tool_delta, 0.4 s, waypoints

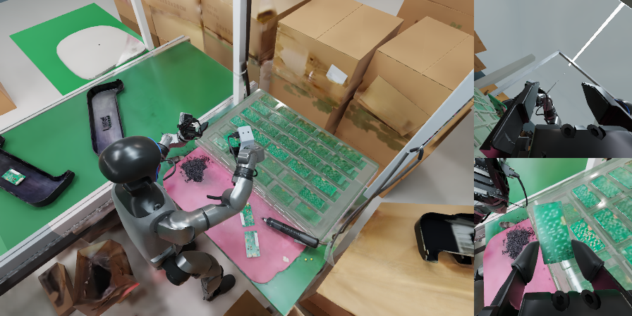R -2 848 619, -41 62 67, 91 20 37, 49. L -147 770 681, 62 -78 -7, -76 -58 -30, 67. Camera 1000, 0 83 56, 100 0 0

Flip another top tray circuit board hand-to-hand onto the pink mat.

R538477481504533523489 L487484514502499500501
